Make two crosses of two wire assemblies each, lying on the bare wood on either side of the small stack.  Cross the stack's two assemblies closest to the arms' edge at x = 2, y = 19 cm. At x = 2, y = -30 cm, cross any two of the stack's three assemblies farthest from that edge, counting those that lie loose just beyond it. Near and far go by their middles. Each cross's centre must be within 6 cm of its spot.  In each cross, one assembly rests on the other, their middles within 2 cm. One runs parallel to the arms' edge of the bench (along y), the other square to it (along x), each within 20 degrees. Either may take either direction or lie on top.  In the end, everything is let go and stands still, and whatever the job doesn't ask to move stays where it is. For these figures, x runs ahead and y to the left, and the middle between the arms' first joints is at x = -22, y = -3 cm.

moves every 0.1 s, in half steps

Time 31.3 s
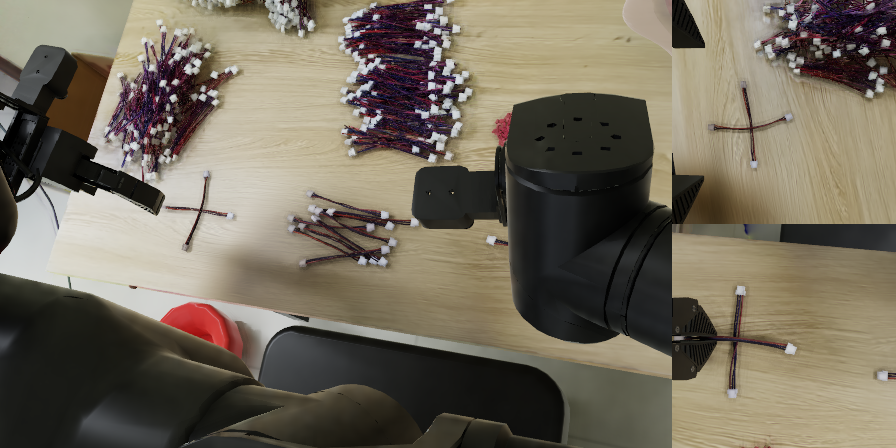C562 R498681297500600500515500599003e542579236 L367663325500600501592500462108e285581302

R507508489
hold
hold
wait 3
R501508502
R502516506
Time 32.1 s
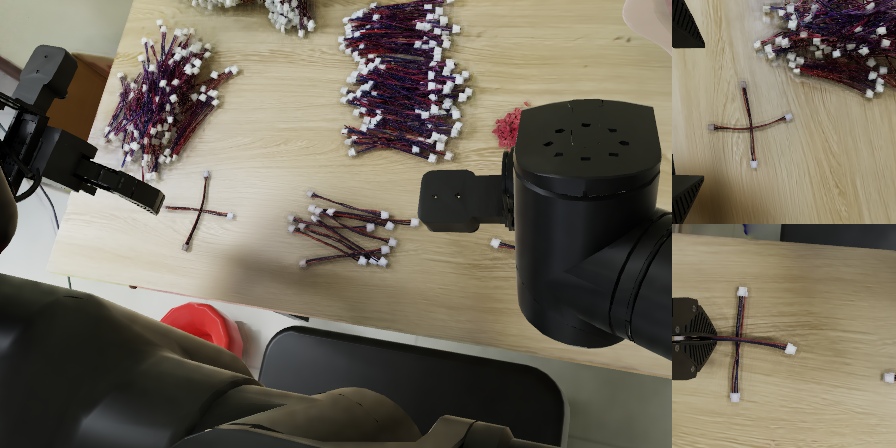C562 R499682297500600500515500599003e542579235 L367663325501600500592500462108e285581302

R501518502
R499516498
R499508496498500501514
R499504496498500501514
R499502498500500500511
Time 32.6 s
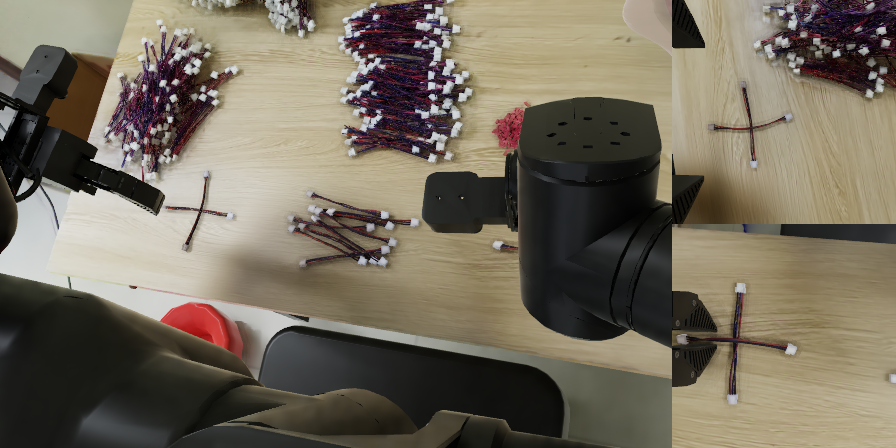C562 R499684297500600500516500599014e542579237 L367663325501600501592500462108e285581302

hold
hold
hold
hold
R499490498
R500480500
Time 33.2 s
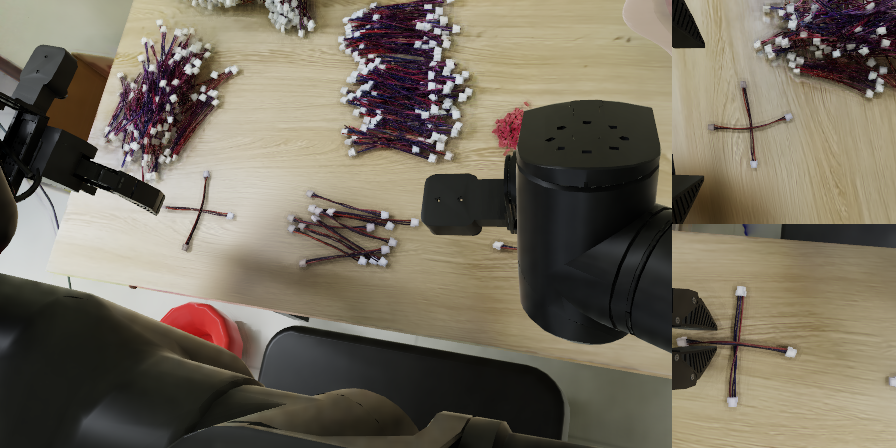C562 R499683296500600499515501599016e542579235 L367663325501600500592500462108e285581302

R506448504500500500524
R512422504502500499524
R520416508504502501540
R528422503504502501540
R527444505504502499540
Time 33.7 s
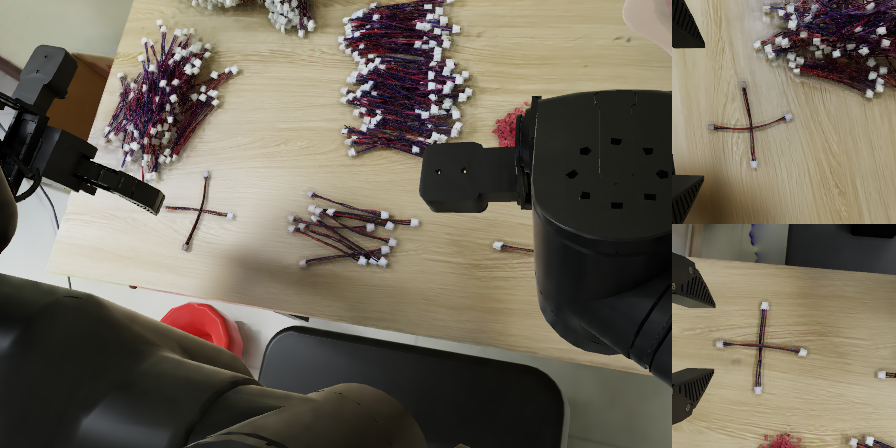C562 R503667295499600498515502599059e540581222 L367663325501600501592500462108e285581302

R520466504504502499540e493494473
R510484505502500499536
R504496499500500500524
R500500500500500500512
R501500502
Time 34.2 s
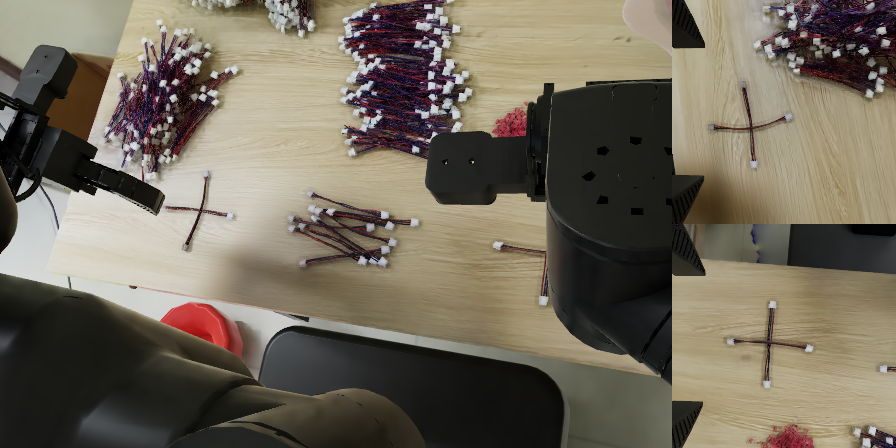C562 R505663295500600500516501599109e539580219 L367663325501600501592500462108e285581302

R501498502
hold
hold
hold
hold
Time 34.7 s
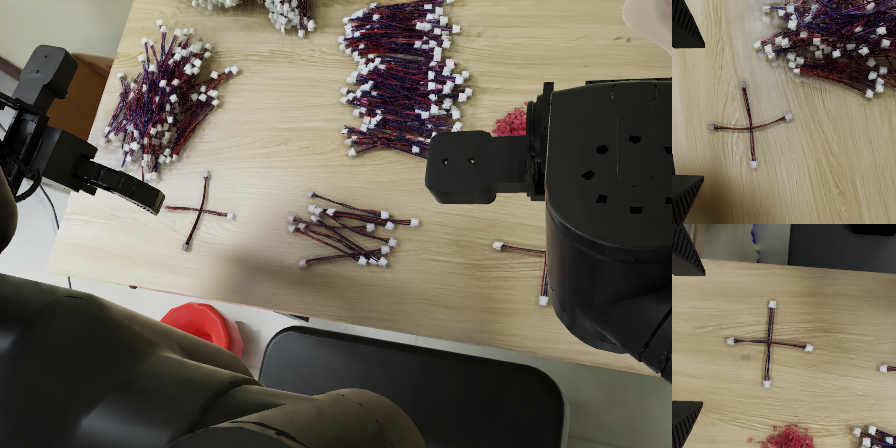C562 R505663295500600500516500599108e539580219 L367663325501600501592500462108e285581302

hold
hold
hold
hold
hold
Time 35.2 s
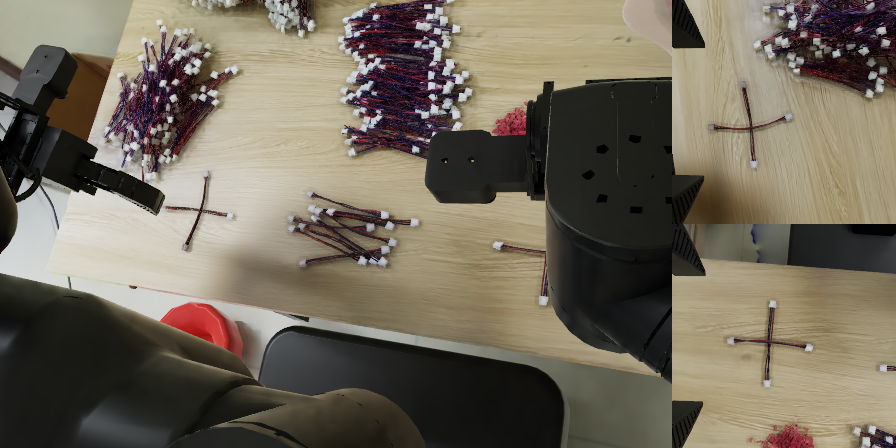C562 R505663295500600500516500599108e539580219 L367663325501600501592500462108e285581302

hold
hold
hold
hold
hold
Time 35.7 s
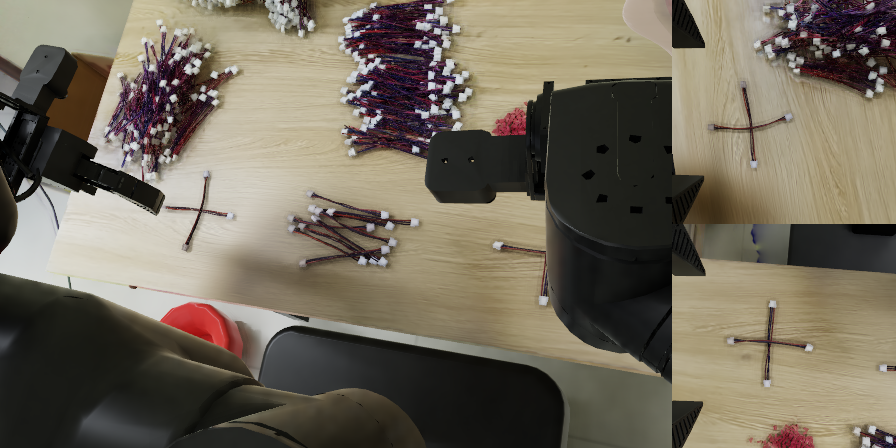C562 R505663295500600500516500599108e539580219 L367663325501600501592500462108e285581302

done
